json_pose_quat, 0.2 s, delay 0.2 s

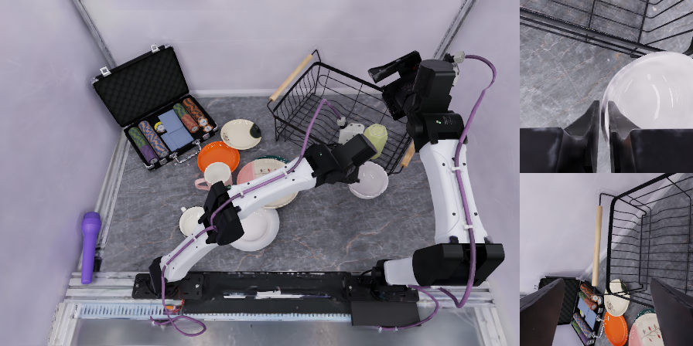R 428 -271 385, 93 0 -37, -30 -56 -77, 84. L 289 -217 181, 56 -41 -72, -34 -91 25, 6. Camera -154 7 969, 49 3 -87, 2 -100 -3
{"right": {"position": [0.428, -0.271, 0.385], "rotation": [0.266, -0.730, 0.387, -0.497], "gripper": 0.084}, "left": {"position": [0.289, -0.217, 0.181], "rotation": [0.180, 0.920, -0.118, 0.328], "gripper": 0.006}}

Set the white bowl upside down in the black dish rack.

{"right": {"position": [0.433, -0.242, 0.391], "rotation": [0.251, -0.793, 0.222, -0.509], "gripper": 0.085}, "left": {"position": [0.381, -0.170, 0.284], "rotation": [0.320, 0.824, -0.248, 0.397], "gripper": 0.000}}
